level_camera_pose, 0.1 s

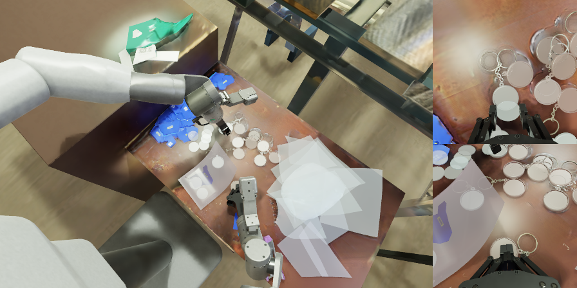R 69 759 124, -9 64 76, 99 0 12, 0. L 28 743 327, 25 96 13, 46 -1 -89, 34. Camera 773, 0 94 34, 100 0 0
R517690281491564576599500512000 L507686332525596513546499411034

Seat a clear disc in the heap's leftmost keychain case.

R519691279491564576599500512000 L507685333526596513545500411031
